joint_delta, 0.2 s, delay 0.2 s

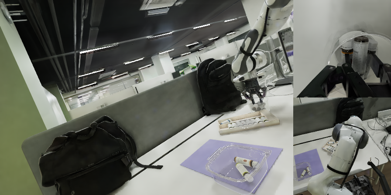R joints -48 50 15 -87 -14 134 -125, 575 -408 62, 1 1 -100, -99 -10 -1, 40. Camera 63 607 411, 88 -46 -6, -45 -81 -37

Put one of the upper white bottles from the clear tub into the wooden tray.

R500500500500500500500460
